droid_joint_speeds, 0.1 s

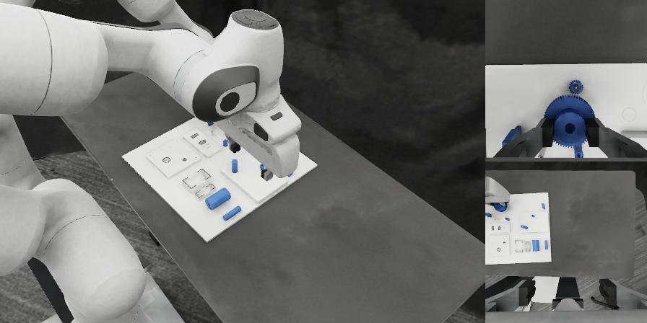R joints 0 -38 0 -158 1 120 45, 330 -251 309, -1 1 -100, -1 -100 -1, 78. L joints -7 35 -8 -114 9 148 22, 578 84 53, -1 0 -100, 2 -100 0, 33. Camera -78 -716 922, 45 54 -71, 76 -64 0

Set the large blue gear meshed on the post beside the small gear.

[0.00, 0.00, 0.00, 0.00, 0.00, 0.00, 0.00, 0.00, 0.00, 0.08, 0.01, 0.03, 0.01, 0.07, 0.01, 0.65]
